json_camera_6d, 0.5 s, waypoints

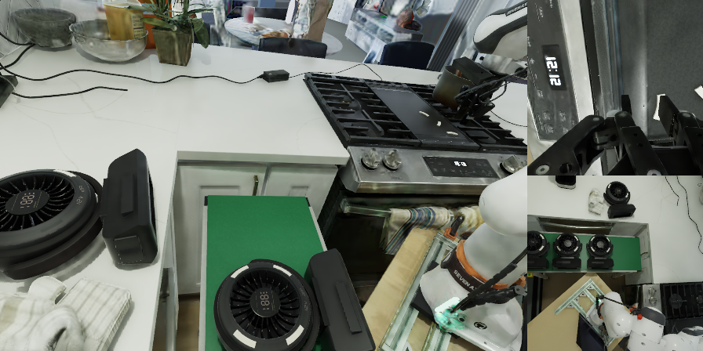R 659 -190 954, -14 73 67, -4 -68 74, 33. Camera 486, 15 -76 -63
{"arm": {"position": [0.659, -0.190, 0.954], "rotation": [-0.989, -0.073, -0.125, -0.043, -0.676, 0.735], "gripper": 0.033}}

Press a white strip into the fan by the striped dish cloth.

{"arm": {"position": [0.689, -0.174, 1.019], "rotation": [-0.989, -0.123, -0.076, 0.020, -0.637, 0.771], "gripper": 0.033}}
